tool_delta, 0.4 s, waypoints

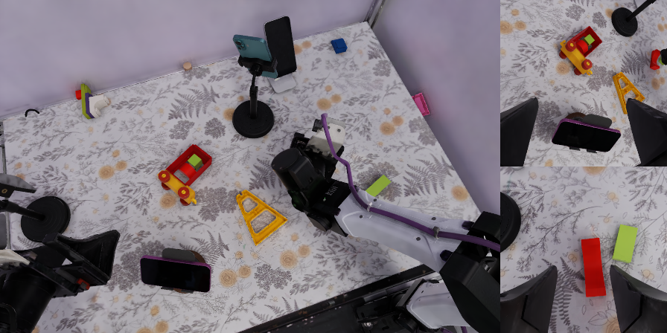R 138 700 295, 21 45 87, 96 7 -27, 55. L -256 505 66, 12 43 89, 91 -40 8, 88. Camera 782, 0 94 35, 100 0 0

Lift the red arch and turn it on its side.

R486510506496497494501 L500500500
